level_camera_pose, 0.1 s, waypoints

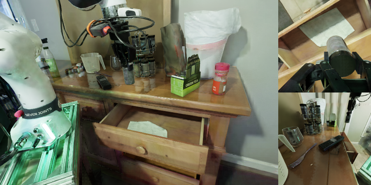R -66 183 594, 7 100 7, -60 -1 80, 44. Camera 345, -4 46 89, 100 9 0
R484546398507600507440499580044

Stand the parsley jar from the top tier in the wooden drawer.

R486566393510599504441503581004
